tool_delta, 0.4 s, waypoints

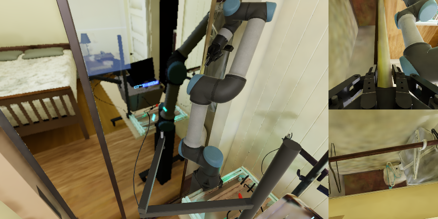R 236 287 899, -56 76 -31, 48 -1 -88, 28. Camera 1039, 0 56 83, 100 0 0

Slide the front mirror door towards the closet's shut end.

R500500500500500500514
